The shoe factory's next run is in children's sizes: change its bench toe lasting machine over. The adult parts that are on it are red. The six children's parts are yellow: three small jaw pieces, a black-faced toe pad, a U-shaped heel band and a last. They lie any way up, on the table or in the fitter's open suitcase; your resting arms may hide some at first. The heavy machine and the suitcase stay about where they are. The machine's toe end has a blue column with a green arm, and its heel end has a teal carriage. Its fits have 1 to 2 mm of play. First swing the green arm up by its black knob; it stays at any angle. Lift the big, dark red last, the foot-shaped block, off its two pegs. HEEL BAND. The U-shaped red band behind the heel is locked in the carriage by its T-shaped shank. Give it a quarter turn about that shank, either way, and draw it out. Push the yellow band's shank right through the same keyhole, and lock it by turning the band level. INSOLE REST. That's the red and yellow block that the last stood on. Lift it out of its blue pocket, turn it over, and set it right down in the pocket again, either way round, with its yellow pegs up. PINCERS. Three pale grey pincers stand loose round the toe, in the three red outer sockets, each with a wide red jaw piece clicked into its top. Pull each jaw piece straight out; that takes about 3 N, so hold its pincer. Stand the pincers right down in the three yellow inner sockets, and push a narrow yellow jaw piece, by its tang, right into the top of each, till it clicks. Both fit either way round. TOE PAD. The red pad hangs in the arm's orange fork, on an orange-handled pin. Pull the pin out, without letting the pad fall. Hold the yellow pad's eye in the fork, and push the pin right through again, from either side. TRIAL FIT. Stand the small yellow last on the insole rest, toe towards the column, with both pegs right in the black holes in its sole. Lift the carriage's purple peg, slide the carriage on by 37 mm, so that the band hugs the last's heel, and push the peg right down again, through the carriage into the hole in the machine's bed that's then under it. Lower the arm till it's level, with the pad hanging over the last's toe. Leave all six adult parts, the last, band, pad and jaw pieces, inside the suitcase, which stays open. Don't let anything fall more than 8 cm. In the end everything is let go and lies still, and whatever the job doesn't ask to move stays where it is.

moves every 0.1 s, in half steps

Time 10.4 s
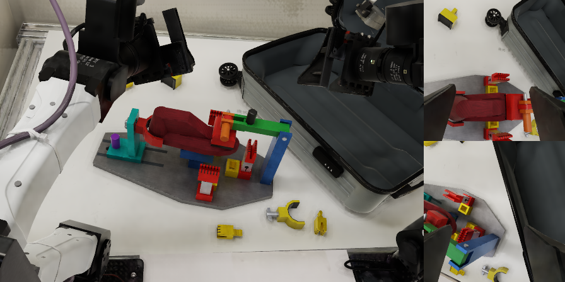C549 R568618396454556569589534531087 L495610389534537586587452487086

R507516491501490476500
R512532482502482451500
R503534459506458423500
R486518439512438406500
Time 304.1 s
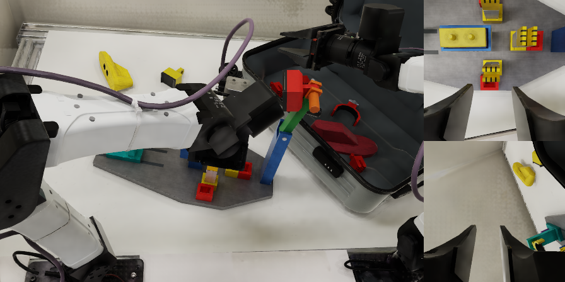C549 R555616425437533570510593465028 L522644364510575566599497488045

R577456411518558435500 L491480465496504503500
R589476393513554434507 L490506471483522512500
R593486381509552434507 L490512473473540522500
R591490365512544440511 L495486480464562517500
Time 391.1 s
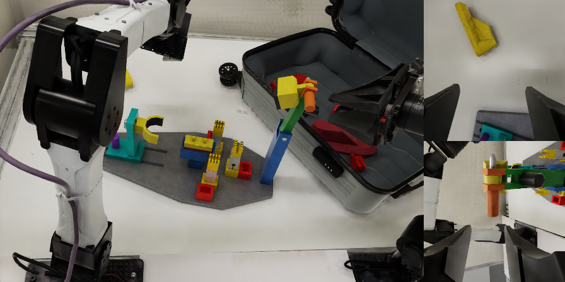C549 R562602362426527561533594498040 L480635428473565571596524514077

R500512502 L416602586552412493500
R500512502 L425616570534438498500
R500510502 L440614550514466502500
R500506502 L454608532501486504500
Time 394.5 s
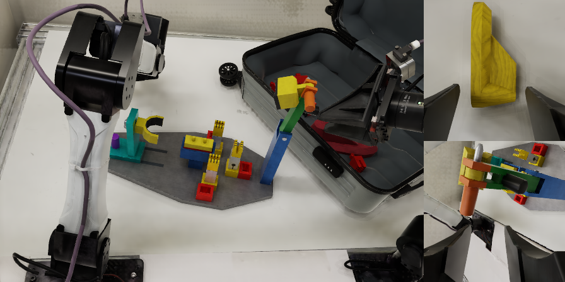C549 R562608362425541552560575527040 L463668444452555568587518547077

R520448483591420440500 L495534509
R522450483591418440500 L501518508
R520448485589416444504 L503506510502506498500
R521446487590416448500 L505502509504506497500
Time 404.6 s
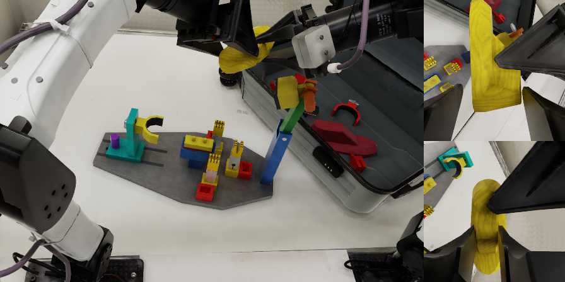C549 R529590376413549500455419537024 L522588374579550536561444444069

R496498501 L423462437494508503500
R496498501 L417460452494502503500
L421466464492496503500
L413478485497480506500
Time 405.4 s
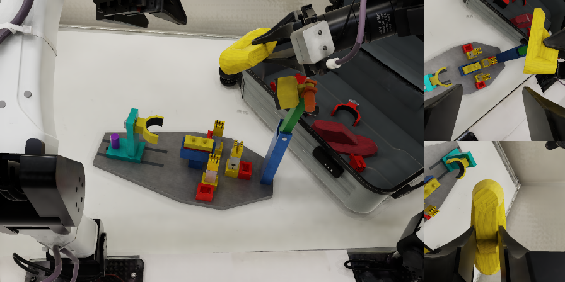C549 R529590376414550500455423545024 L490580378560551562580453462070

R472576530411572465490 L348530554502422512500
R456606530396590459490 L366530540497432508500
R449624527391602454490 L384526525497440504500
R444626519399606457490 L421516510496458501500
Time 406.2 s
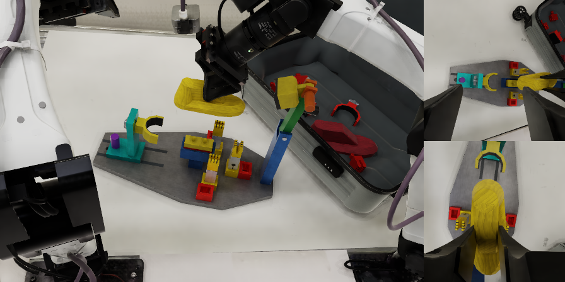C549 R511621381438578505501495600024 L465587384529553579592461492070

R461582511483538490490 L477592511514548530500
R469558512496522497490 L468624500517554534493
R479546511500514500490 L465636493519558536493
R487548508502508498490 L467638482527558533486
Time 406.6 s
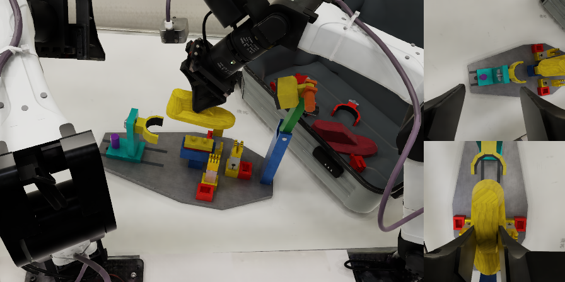C549 R508628382440580506510500599024 L460605384537556574593472475064

R493550505502506498490 L473634479530556532491
R495544505502506498490 L482630474536552528485
R495540505502506498490 L491624475540550525491
R496532503502506498490 L501618478541542521490
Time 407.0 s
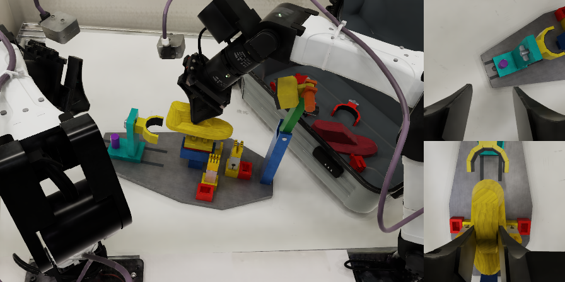C549 R508636382442581505511501599024 L455632379546555570587489451046

R500530500501506496490 L510616481541536517500
R502524500501506496490 L525602489532528510500
R502516500501506496490 L532586498525522505500
R500508500504506497490 L529568508510510501500
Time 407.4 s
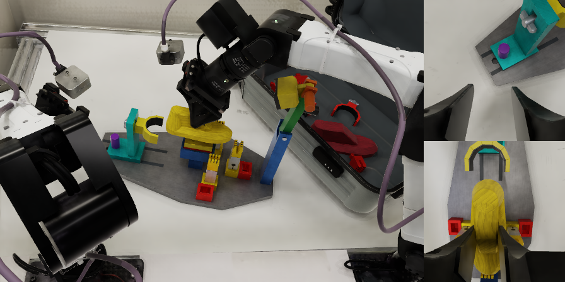C549 R508639382442581505511502599024 L456650375551550570581500441043

R500506500504506497490 L526562511497500496500
R500506500504506497490 L526544517495498493500
R502506500502506498490 L522534517491494491500
L520526515491494491500
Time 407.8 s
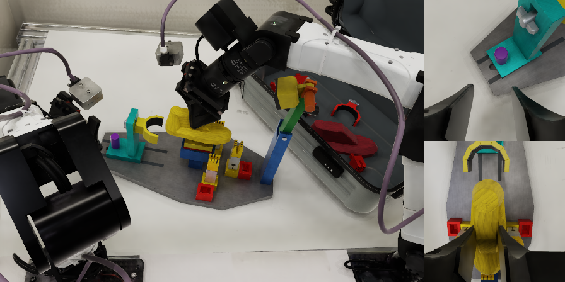C549 R508640382443582506512501599024 L460656378552549570579504439043

L520524514493494491500
R500496502 L520524512491494491500
R500494500 L521526507491496491500
R500494500 L521524503489498491500
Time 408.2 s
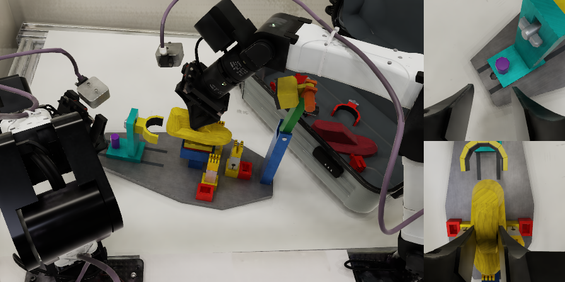C549 R508640382444582507514501599024 L462658382552548570579505439043

R500494498 L522526497489498491500
R500494498 L517524492487498492500
R500494498 L515520488487496492500
R500494500 L511518489487496492500
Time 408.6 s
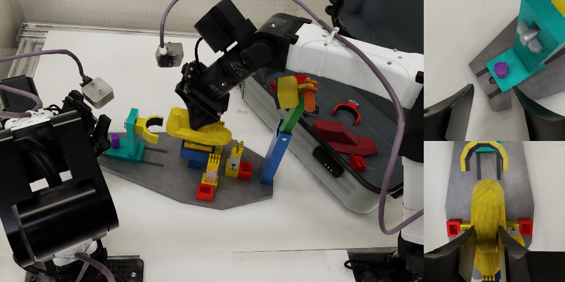C549 R508640382444582507514500599024 L463659383552548570578506438043

R500494500 L510516487487496492500
R500494500 L512516486487496490500
R500494498 L512516484487498490500
R500494500 L510516487489498491500
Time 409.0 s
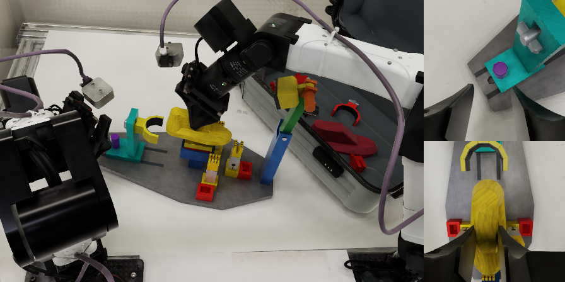C549 R508640382443582507514500599024 L464659382552549570579503439043

R500496500 L509514489491498493500
L507510489493498495500
L505504493496500497500
hold
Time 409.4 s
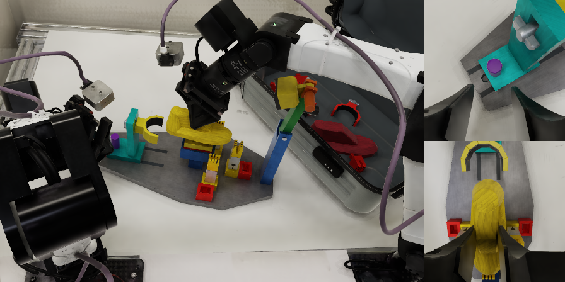C549 R508640382443582508514500599024 L465661381553550569580499439043

hold
hold
L498496502
L498496502
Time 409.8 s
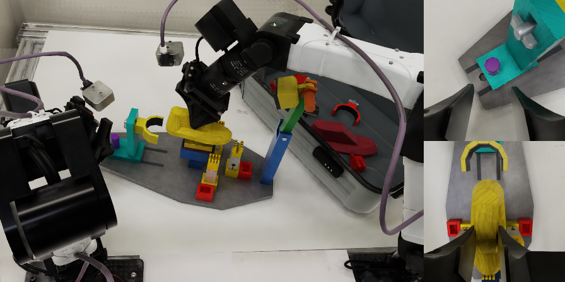C549 R508640382443582508514500599024 L465661380553550568579498439043

L499496504
L499496504
L497496504
L499496504
L499496504
R498502498502498500490 L497496504
R494504499502496502490 L497496504
R495510495 L499496504
R497514492 L499496504
R499514492 L497494504
R499510492 L499494504
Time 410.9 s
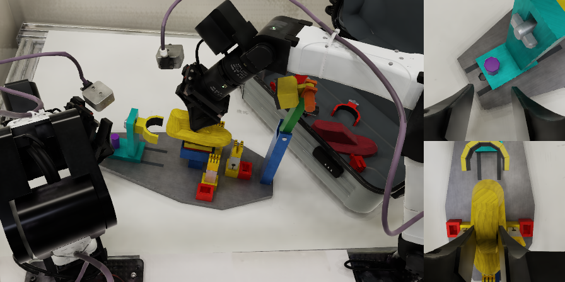C549 R508641382443582508513500599024 L465661380553550568579498439043

R495504495 L499494504
R497504496
R497504494
R499504494
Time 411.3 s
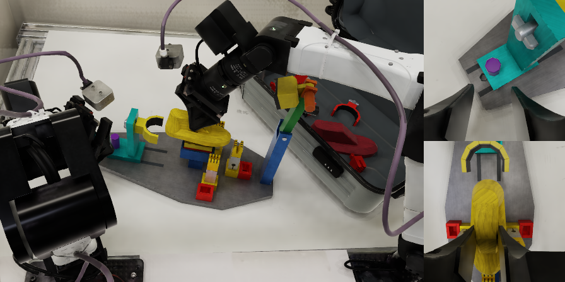C549 R508641382442581508513500599024 L465661381553550568579498439043

R497508496
R496510499
R498512500
R500516500
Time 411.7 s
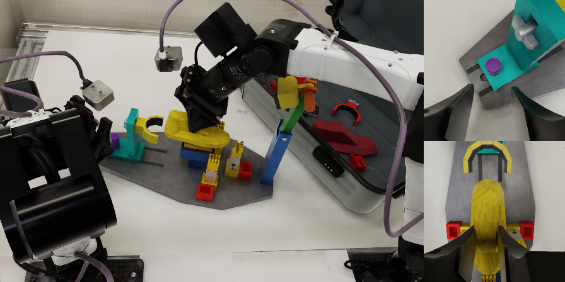C549 R507642381442581508512499599024 L465661381553550568579498439043

R502516500
R502508500
hold
R498496502
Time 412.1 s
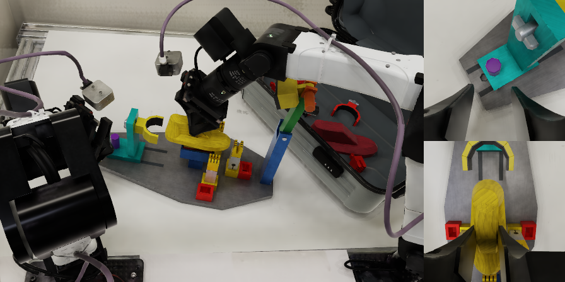C549 R508644381443582507512500599024 L465661381553550568579498439043

hold
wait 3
R500508500
R500516500
R502520500497500496490
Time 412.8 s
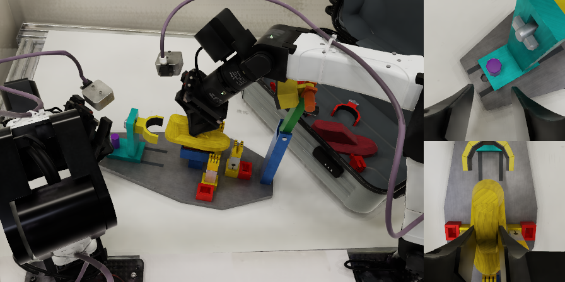C549 R508644381443582507512499599024 L465661381553550568579499439043

R504520499
R504516499497500494490
R504520499497500494490
R504520499497500494490
R504520499497500494490
R502514500
R500510500498500498490
R498506502
R496502503500500500490
R496504503
R496504503
R496504503
R496504503
R496504503
R496504503
R496504503
R496504503
R498504502
R498504502
R498504502
R498504502
hold
R500502500500500500525 L501502510500498502500
R500498500500500500525 L503504520502496502500
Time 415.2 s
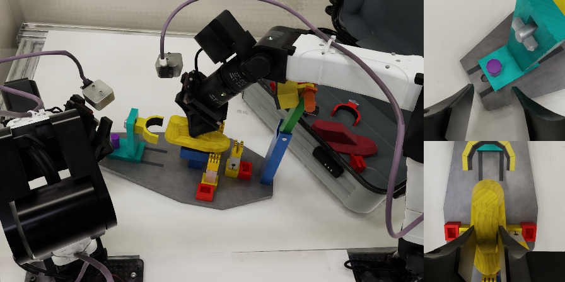C549 R508645381442581507511499599024 L465661381553550568579499439043

R518480500497502496524 L507508525
R540464497495502493500 L507516525498494502500
R554446497497502492500 L507528521494492501500
R566432495499502492500 L508534517492490499500
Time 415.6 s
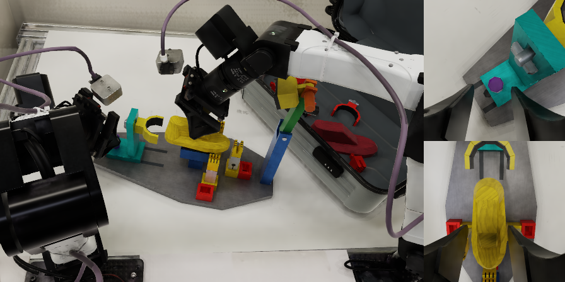C549 R508642381443582507511500599048 L467659385555547569577503436043

R571440503511504491500 L507538509490492499495
R568446509524506487500 L510542499488492498495
R547452518551506489500 L505540491486492498500
R534464526573504486500 L500536488486492498500
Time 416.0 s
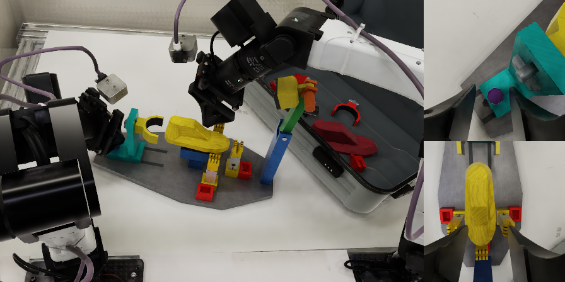C549 R515634383445582517512487598048 L470661388556547568577502436039

R530482510590500482500 L496532486488490500500
R526480501600494479500 L494530487488490500500
R534474496604494480500 L494530487488492500500
R538458497605496484500 L496530486488492500500
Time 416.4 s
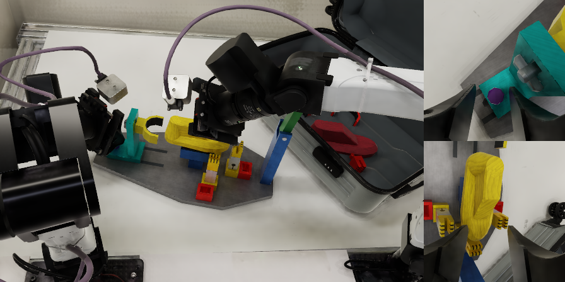C549 R516636376449574544499449586048 L470662388555548568577502437039

R548448496603500488500 L496528486490494499500
R555442491600502493500 L497520490492494499500
R567436485596504495500 L497508496
R574432480593508498500
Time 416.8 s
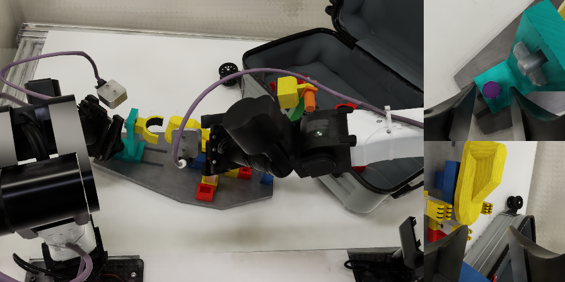C549 R522633370448553567488418556048 L469665386553551568579498439039

R587428474587512503500
R597426469581514505500
R609432468572518509500
R617432468562520512500
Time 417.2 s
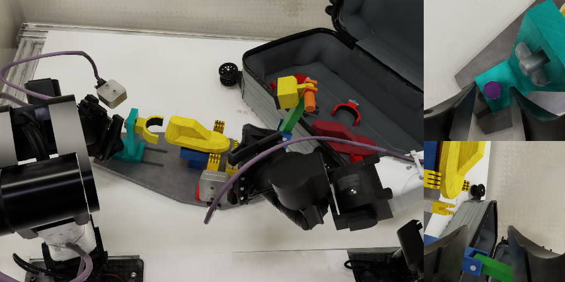C549 R531628362444529578485404526048 L469665386553551568579498439039

R620440476551522518500
R624448480541522519500
R618456489529520522500
R608464494519518522500
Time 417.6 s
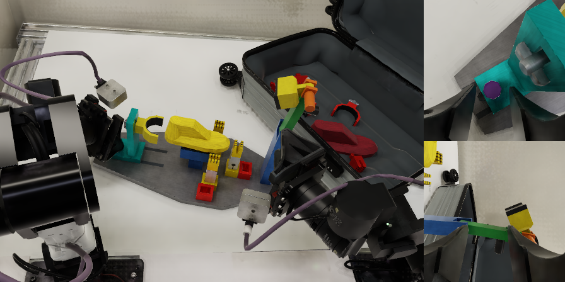C549 R546620356444505583495400503048 L469665386553551568579498439039

R591470504513512522500
R576480510509508519500
R551492521506502513500
R532500528503496506500
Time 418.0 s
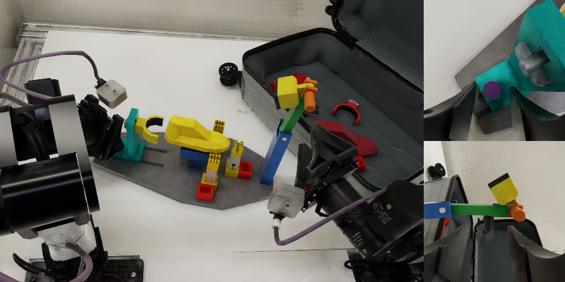C549 R555616356445496583507400499048 L469665386553551568579498439039

R519510536
R511522541499498494500
R507532537501498490500
R504536534500498488500
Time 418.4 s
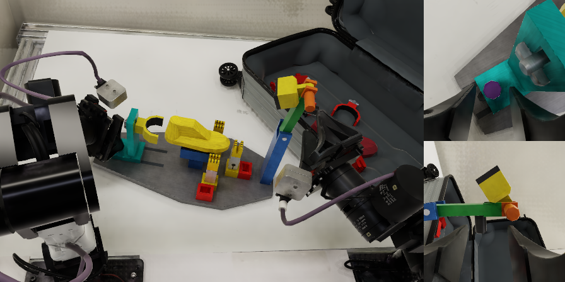C549 R557613363445492583511401498048 L469665386553551568579498439039

R510532529499500490500
R514524526499502492500
R512524517497502494500
R511526511497502492500
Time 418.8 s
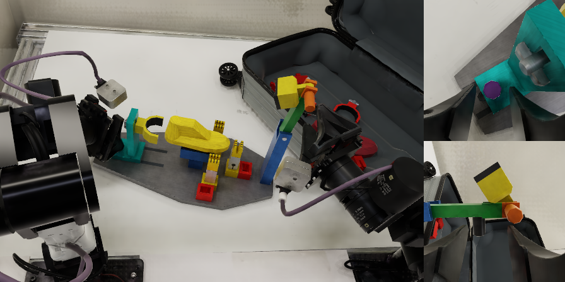C549 R558613366446492584511401497048 L469665386553551568579498439039

R509530505497502492500
R509530505497502492500
R509528505497502492500
R509528505497502492500
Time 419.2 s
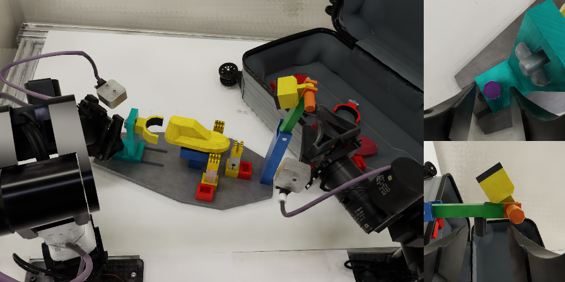C549 R558614366445493583510401498048 L469665386553551568579498439039

R509526505497502494500
R507518505
R504510503
hold
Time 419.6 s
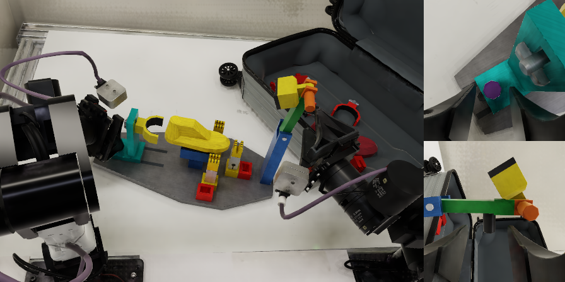C549 R559617366446495584508400499048 L469665386553551568579498439039

hold
hold
L500498500500500500461
L500500500500500500461
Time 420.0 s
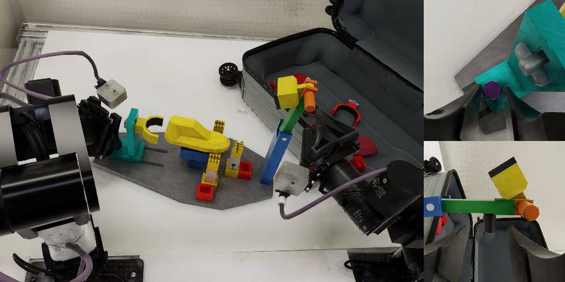C549 R559617367446495584508400499048 L469665386553551568579498439022

L500500500500500500474
L500500500500500500482
L500500500500500500482
L500500500500500502482
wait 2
L500482502
L499464504
L497456506504500501490
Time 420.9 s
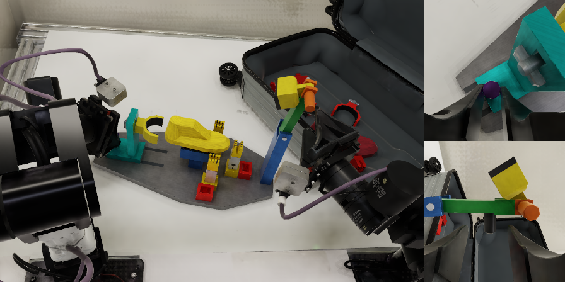C549 R559617367446495584508400499048 L469663386553551568579499439019

L497458508
L500488502
L502510498498500500490
L508510499500498500490
